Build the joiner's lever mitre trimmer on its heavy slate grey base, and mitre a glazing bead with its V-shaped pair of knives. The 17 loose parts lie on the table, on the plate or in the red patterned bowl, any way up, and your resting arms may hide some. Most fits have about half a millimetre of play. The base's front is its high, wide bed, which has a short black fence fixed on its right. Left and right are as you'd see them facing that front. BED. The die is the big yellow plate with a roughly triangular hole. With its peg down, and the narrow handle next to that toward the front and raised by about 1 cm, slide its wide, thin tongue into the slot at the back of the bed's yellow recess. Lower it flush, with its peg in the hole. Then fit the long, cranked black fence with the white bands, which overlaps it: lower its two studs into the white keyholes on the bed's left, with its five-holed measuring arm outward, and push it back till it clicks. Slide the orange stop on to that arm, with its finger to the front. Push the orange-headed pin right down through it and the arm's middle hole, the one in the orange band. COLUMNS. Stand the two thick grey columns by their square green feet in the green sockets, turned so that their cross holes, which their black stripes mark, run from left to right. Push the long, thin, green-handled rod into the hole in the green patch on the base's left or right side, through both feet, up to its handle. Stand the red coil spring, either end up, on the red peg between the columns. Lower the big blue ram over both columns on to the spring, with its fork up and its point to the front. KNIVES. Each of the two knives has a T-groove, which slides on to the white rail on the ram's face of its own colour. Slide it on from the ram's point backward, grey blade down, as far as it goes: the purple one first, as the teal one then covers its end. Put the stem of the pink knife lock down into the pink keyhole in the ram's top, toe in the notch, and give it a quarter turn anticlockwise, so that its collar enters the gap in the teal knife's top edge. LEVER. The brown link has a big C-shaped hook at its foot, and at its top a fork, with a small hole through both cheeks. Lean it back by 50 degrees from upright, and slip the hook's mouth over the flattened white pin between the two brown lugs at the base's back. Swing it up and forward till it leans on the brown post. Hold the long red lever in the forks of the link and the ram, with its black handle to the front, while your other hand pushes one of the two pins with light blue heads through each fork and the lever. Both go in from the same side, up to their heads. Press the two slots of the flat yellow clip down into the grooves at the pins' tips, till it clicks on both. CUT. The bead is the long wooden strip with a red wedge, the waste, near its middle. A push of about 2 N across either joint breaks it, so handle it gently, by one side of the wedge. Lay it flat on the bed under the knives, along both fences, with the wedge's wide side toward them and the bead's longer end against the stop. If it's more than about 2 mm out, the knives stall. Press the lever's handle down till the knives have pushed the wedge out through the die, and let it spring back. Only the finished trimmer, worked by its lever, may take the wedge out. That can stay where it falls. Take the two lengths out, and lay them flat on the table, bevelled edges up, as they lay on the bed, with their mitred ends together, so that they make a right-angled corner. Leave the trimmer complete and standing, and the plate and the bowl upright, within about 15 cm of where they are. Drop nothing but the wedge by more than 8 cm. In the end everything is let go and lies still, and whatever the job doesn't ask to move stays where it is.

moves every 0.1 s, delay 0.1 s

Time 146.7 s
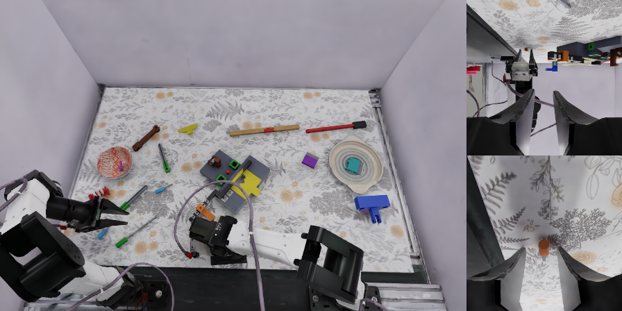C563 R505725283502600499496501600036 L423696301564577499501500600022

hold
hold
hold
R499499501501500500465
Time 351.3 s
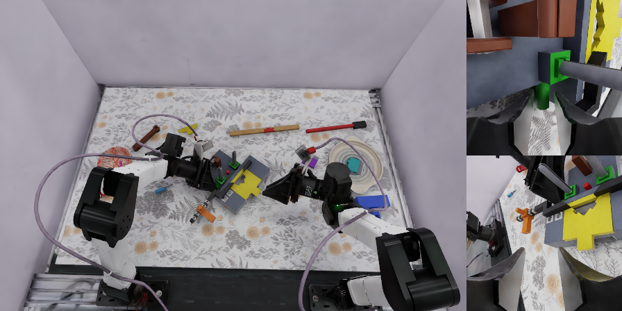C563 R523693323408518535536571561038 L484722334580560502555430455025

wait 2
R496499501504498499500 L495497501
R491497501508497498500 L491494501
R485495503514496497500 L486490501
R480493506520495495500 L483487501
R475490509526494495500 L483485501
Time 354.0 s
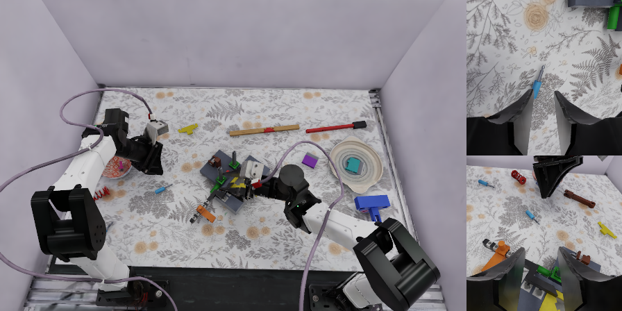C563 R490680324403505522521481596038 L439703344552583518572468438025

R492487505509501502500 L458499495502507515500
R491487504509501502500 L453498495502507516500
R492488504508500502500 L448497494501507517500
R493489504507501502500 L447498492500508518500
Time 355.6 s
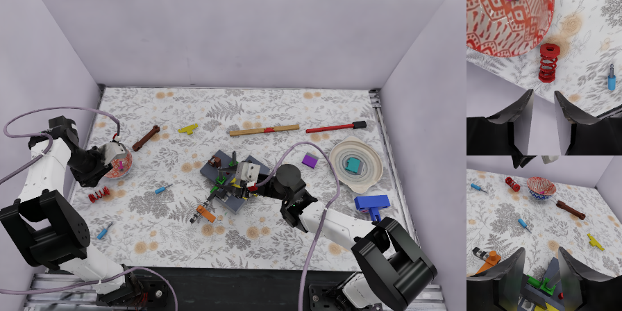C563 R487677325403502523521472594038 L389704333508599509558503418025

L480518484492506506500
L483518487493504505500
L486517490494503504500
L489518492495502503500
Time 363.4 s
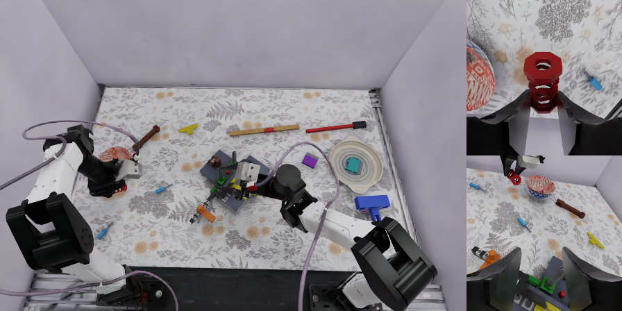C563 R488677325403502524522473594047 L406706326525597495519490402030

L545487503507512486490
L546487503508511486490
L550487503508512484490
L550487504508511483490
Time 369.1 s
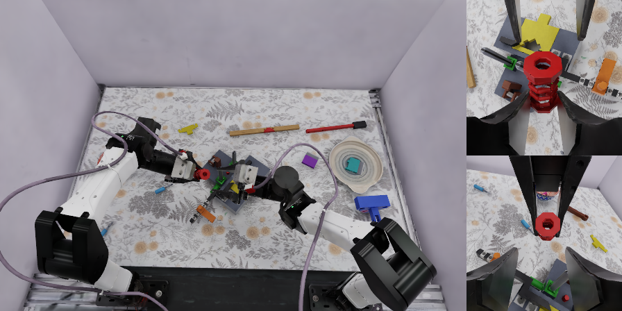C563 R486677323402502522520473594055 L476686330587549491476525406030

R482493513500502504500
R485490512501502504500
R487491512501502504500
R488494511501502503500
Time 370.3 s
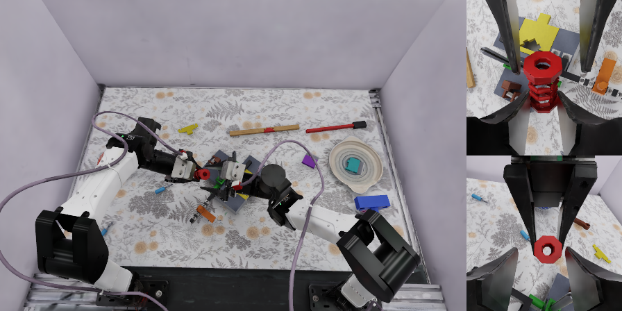C563 R478676325402500522521474594055 L476686330587549491476525406030

R495498509
R495497508
R496497507
R498496505
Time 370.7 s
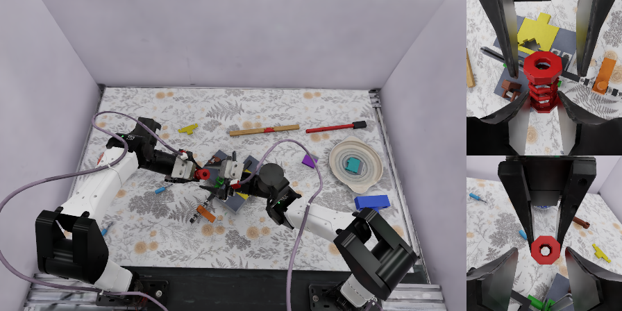C563 R477677327403500523522474594055 L476686330586550491476525406030

R499496502
R499497501
hold
hold
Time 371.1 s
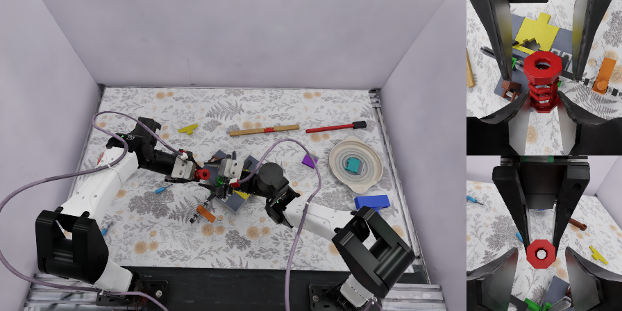C563 R477676328403498523523473594055 L476686330586550491476525406030

hold
hold
R500501500499500500460
R500501500499500500460
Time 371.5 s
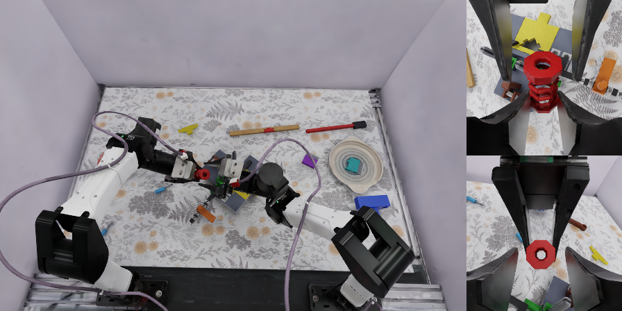C563 R477676328403498523523473594050 L476686330586550491476525406030

R500501500499500500460
R501500500500500500472
R500500500500500500472
R501500500500500500472
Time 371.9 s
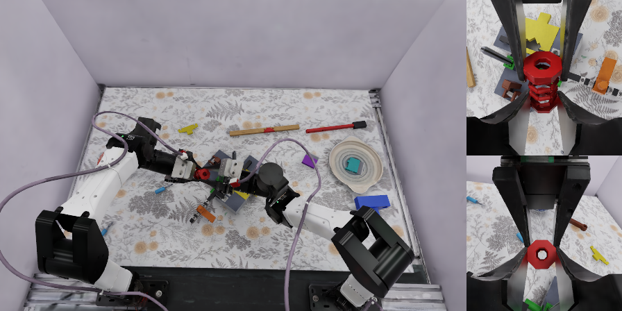C563 R477676327403498523523474594030 L476686330586550491476525406030

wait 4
L500500500500500500516
L500500500500500500516
L500500500500500500515
hold
hold
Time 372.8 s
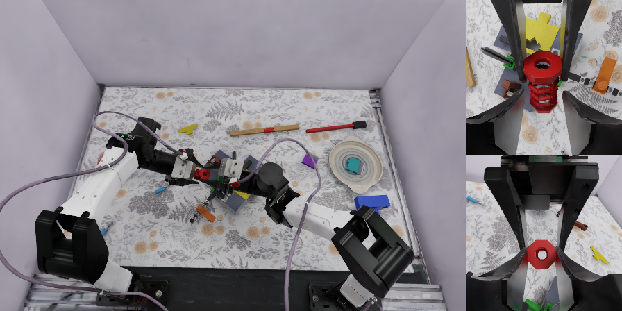C563 R477676327403498523523474594030 L476686330586550491476525406044

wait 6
L495498501
L489496502
L484491502
L478486503
L477483502
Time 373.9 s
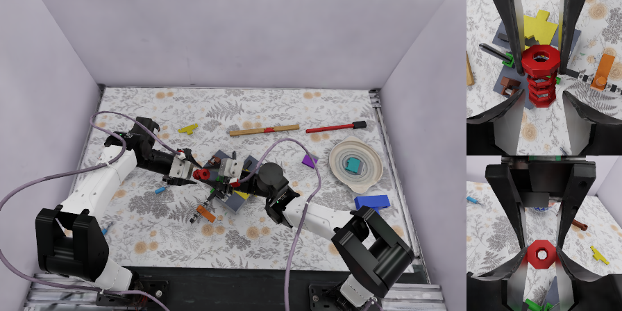C563 R477676327403498523523474594030 L474686331586550491476525406044

L478484499500500500500
L484489497498499501500
L488491496497499501500
R498497496497502498490 L492494497496497502500
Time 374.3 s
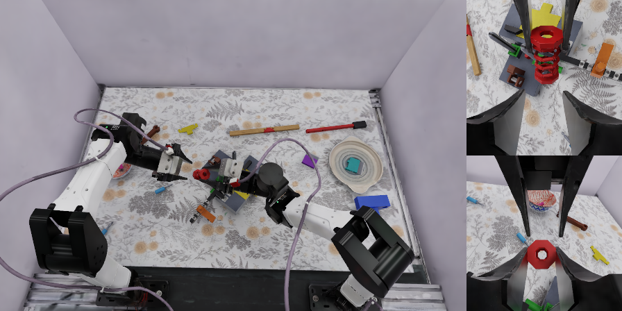C563 R477676327403498523523474594030 L468682332586550492477526406044

R497493492494503496490 L493496499496495502500
R498489503491508492490 L494498501495492504500
R499481514489511490490 L494499502493490505500
R504479531488516488490 L494500503492485505500
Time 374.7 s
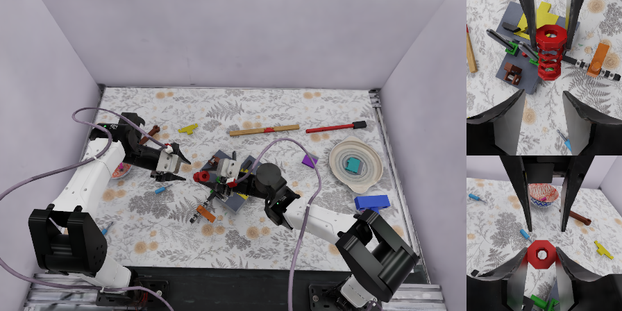C563 R476676327403503526524477594030 L467682332586551493479522405044

R509484542487520486490 L494500503491482506500
R517500542485521485490 L494501504490478505500
R523511540484521484490 L495500508490475505500
R526521536484519485490 L496502510489473503500
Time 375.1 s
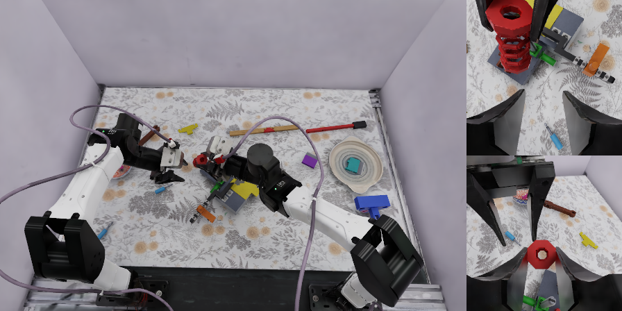C563 R476668337409514539536482592030 L465684332583555500493511401044

R525527530484517486490 L498502512489472502500
R521531524485515488490 L499502513490471500500
R519534519486513489490 L500501515492471498500
R517533516487511491490 L501500515493470496500
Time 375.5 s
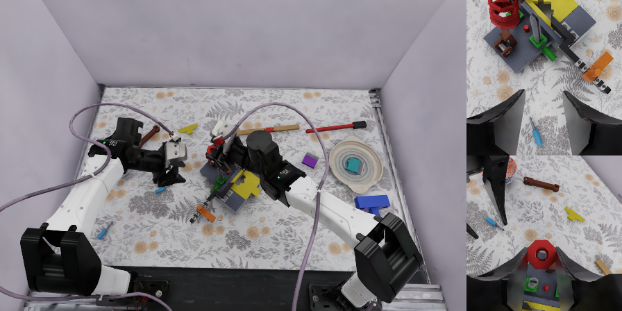C563 R483673345418528549548487587030 L465687333580559512517498401044

R515528514489510493490 L502499517494470494500
R513525513491509495490 L503498518495470492500
R512523511492508495490 L504497519496471490500
R511524509492508496490 L505496519497471488500
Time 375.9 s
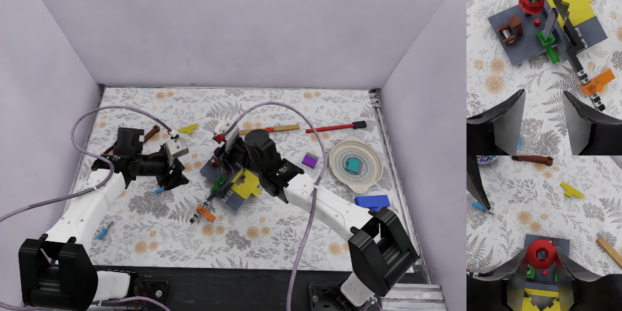C563 R487681347424538553554492584030 L465691334577558526541486410044

R511526507492507496490 L505494520498472487500
R511528505491507497490 L506492519499473485500
R511531503491507497490 L506491519500473483500
R512534501491506497490 L506489517501474482500
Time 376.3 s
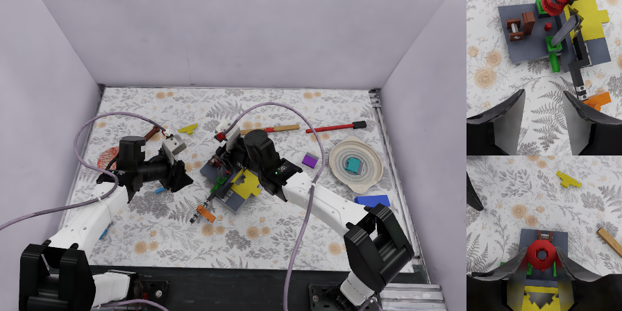C563 R489686349427542554558494582030 L466696335574554539559473424044

R512535499491506497490 L507488516502475480500
R510532500493505497490 L507484515503476479500
R508527501495504498490 L506482514504476477500
R505522503497503499490 L505479511505478476500
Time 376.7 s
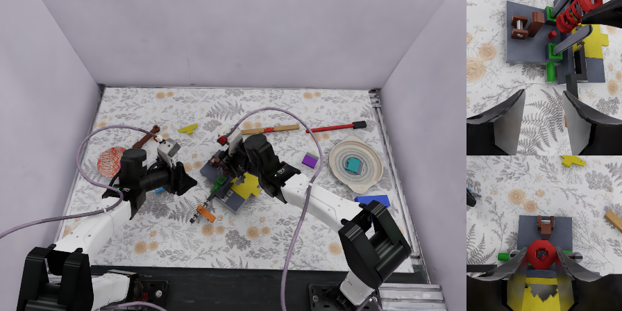C563 R491694348431548554560498580030 L468700335572547551569458441044

R504520503498503500490 L505477510505479476500
R503518504499503500490 L504474508506481477500
R503517504 L504472508507484478500
R502513504 L502471509509488484500
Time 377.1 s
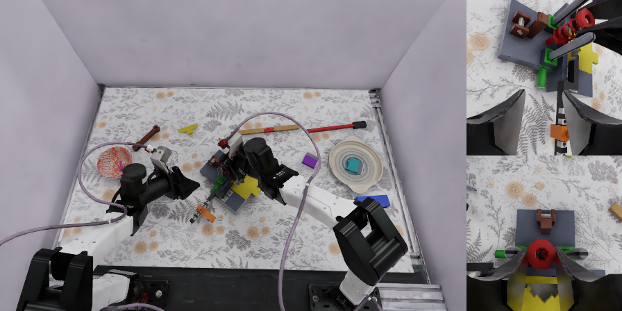C563 R492699347432550553561498579030 L469702333569538561569442457044

R502512504 L502471509509490486500
R502512503 L501472508509491487500
R502511503 L501475504508491487500
R502510502 L500478503507492488500
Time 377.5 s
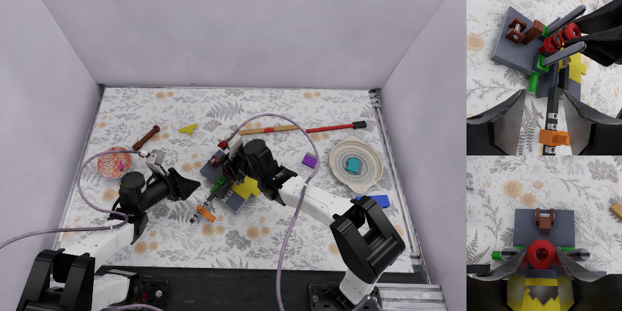C563 R492700348432549554561498579030 L469700332568530567565434463044

R502508502 L500477504508493490500
R502507502 L500476505509494491500
R502507502 L500477506509495493500
R502507502 L500478506508496495500
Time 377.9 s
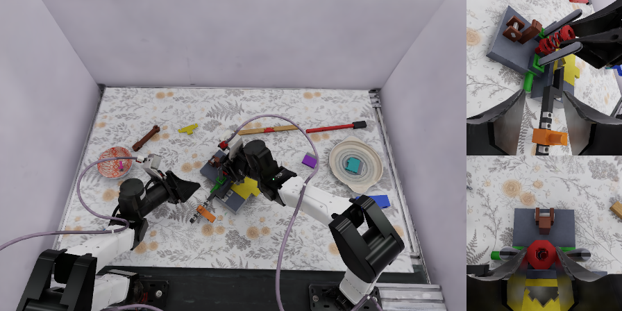C563 R492701348432549554561498579030 L469700331567526569562429466044

R502507501 L500479507508496496500
R503506501 L500480507508497497500
R502503501 L500481507508497498500
L499483506508497498500
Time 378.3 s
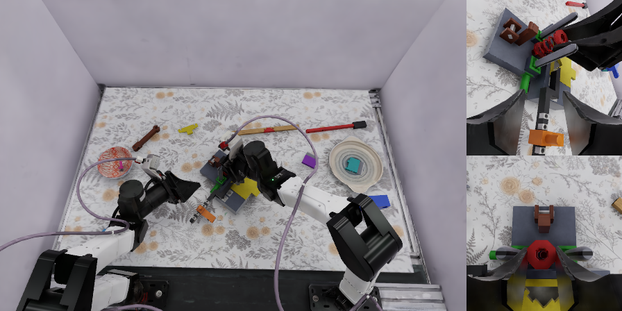C563 R492703348433550554562499578030 L470698331567523570560428466044

L499484506507497498500
L499489504505498499500
L500495502
hold
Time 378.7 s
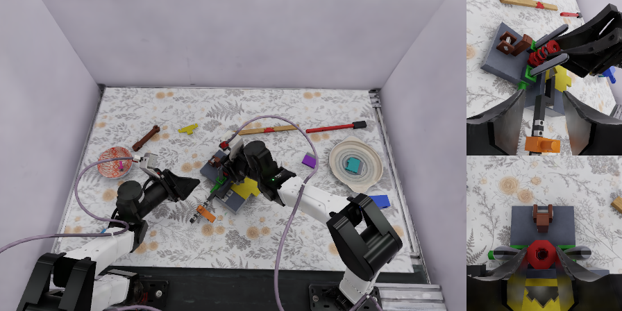C563 R493703348433550555563499578030 L470694332566518573560429463044

hold
hold
L500502499
hold
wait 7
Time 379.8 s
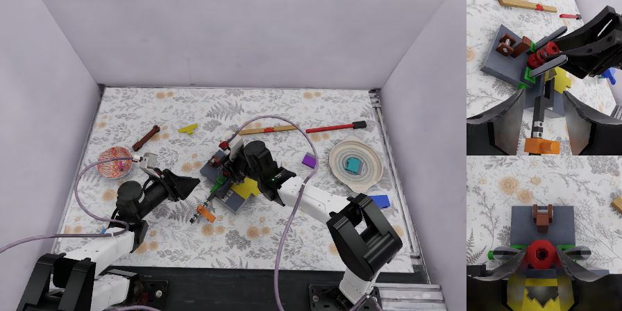C563 R493703348433550555563499578030 L470694332566517573560429463044

hold
hold
hold
hold
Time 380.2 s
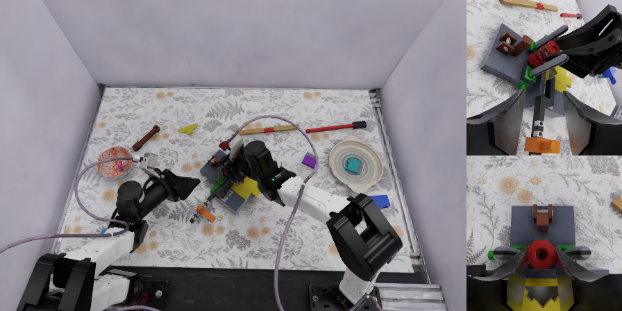C563 R493703348433550555563499578030 L470694332566518573560429464044

R500500500
R501501501
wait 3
R499501500
R500502500
R500503500
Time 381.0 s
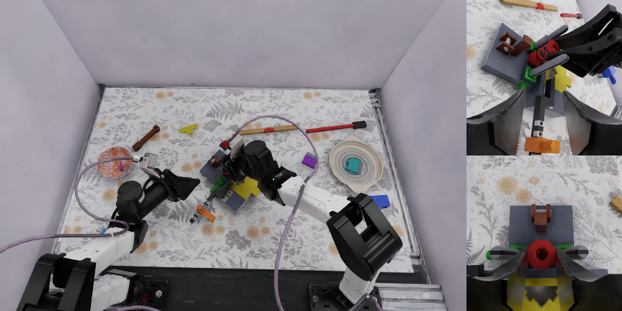C563 R493703349433550555563499578030 L470694332566518573560429464044

R500503499
R500503499
R500504499
R501505498
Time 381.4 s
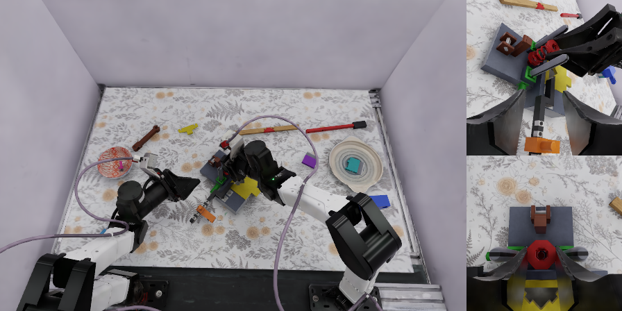C563 R493703349433549555563499578030 L470694332566518573560429464044

R501505498
R501504498
R501504498
R501504497
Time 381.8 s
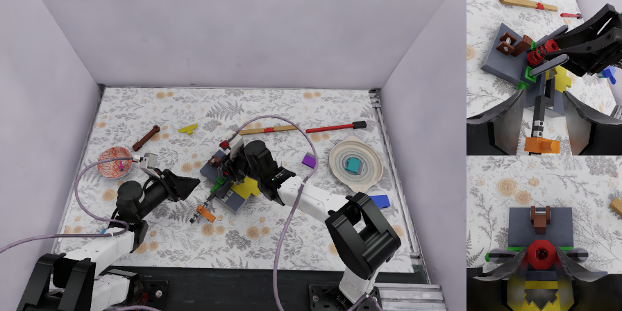C563 R493703349433549555563499578030 L470694332566518573560429464044

R501504497
R501504497
R501504497
R501503497
R501503498
R501503497
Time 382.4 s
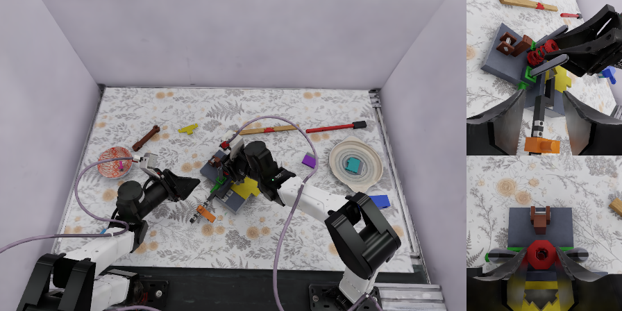C563 R493704349433549556563499578030 L470694332566518573560429464044

R501503497
R501503498
R501503498
R502503498
R501503498
R502503498
R501503498
R502503498
R502503498
R502503498
R501503498
R501503498
R501503498
R502503499
R502503498
R500501498
R499500497
R499499497499499500490
R499498498
R499498499
R499497499500499500490
R499497498
R499497498
R499498497498499500490
R500498496
R499498496
R499498496
R500498497
R500498497
R500498497
R499498497
R498495499
R498495500
